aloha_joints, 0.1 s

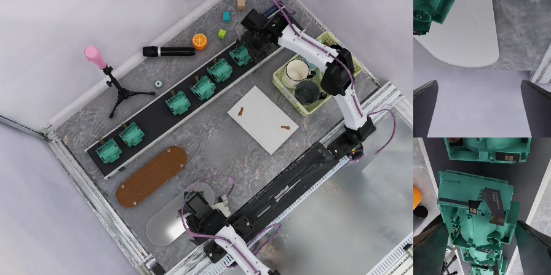R joints 12 133 124 -67 5 102, 503 -178 103, 24 -2 -97, -97 2 -24, 68. L joints 4 48 29 -62 -17 102, 134 396 82, 14 29 -95, -98 14 -10, 82. Camera 138 300 1402, 15 -12 -98, -62 -78 0
[0.068, 0.833, 0.511, -1.089, -0.291, 1.789, 0.98, 0.208, 2.329, 2.166, -1.173, 0.093, 1.788, 0.80]

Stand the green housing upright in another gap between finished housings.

[0.068, 0.833, 0.511, -1.089, -0.291, 1.789, 0.98, 0.207, 2.321, 2.119, -1.132, 0.076, 1.800, 0.54]
